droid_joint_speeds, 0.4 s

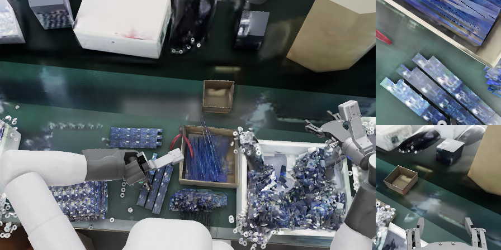R joints 1 48 34 -104 6 56 66, 469 -422 292, 76 31 -58, 40 -92 3, 70. L joints -94 37 130 -113 -108 50 24, 300 140 25, 0 0 -100, -86 -51 0, 30. Camera 73 -17 1247, 36 1 -93, 3 -100 0

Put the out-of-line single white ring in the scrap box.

[0.00, 0.00, 0.00, 0.00, 0.00, 0.00, 0.00, 0.00, 0.01, 0.00, 0.00, 0.00, 0.00, 0.00, 0.00, 0.88]
